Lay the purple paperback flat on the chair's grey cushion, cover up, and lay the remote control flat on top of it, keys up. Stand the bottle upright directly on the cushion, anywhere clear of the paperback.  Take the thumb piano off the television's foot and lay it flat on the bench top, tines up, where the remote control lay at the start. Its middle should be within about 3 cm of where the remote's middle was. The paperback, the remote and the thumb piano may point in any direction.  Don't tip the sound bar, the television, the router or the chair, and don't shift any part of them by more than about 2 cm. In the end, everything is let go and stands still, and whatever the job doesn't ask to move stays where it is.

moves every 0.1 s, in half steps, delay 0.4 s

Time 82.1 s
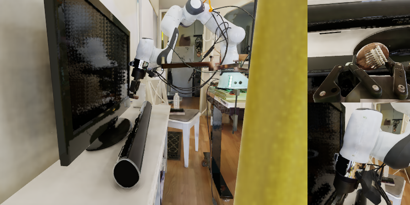C512 R467539491474596496490493401065e561407543

R592476544502496487490
R589484542501496489490
R583500539500494491490
R576514536499494493490
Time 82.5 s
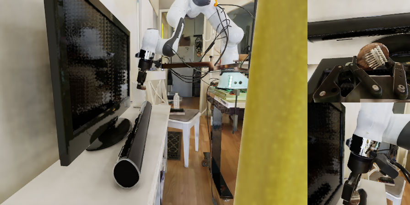C512 R479529498478598498488495401065e570394546

R564518525499494493490
R548536520498494495490
R535552515498494495490
R522558513499492497490
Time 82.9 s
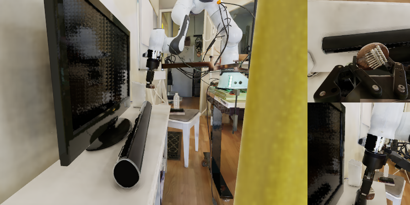C512 R493531506484599500488498401065e576389549

R512574504497494496490
R505586494497496496490
R499598488497496496490e436566486
R488578483e444558483
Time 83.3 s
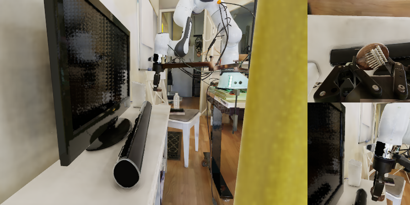C512 R503537511489599501488499401065e576389550

R482582482499496497490
R479586483
R480596486499496497490
R482602487
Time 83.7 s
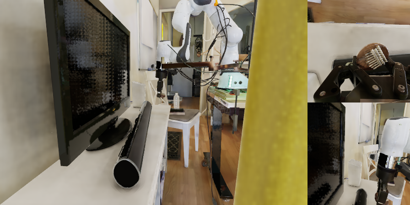C512 R508549514492600500488499401065e571393549

R480600486
R479590485498494499490
R475570483
R473560482
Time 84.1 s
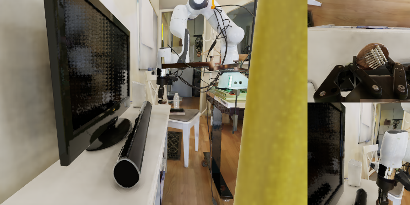C512 R510559515495600501488500401065e565400547

R471550481
R473546482
R476542481
R476540481
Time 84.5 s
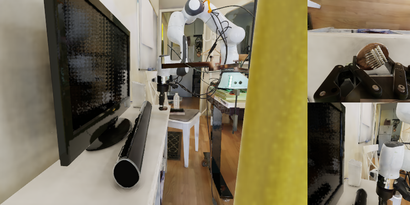C512 R511569515497600501488500401065e560408546

R476538481
R476538481
R476538481
R477534479
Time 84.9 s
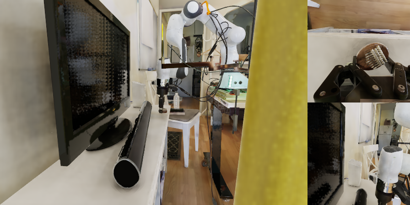C512 R511573516497600501488500401065e558411545

R479528480
R479522480
R479518480
R478518482
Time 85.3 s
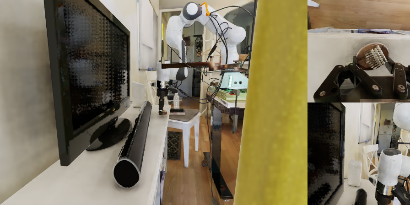C512 R511576516497600501488500401065e557413544

R478518482
R482516482
R488514487
R496508491
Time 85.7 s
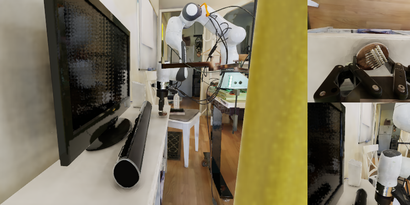C512 R510577515496600501489500401065e556415544

R497502496
hold
R502496501
R504496500
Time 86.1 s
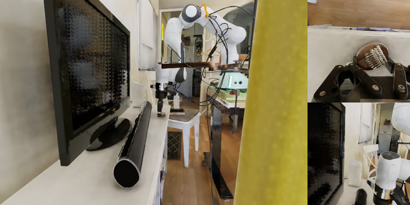C512 R508579513495600500490500400065e555417543

R504496502
R504496502
R504498502
R504498502
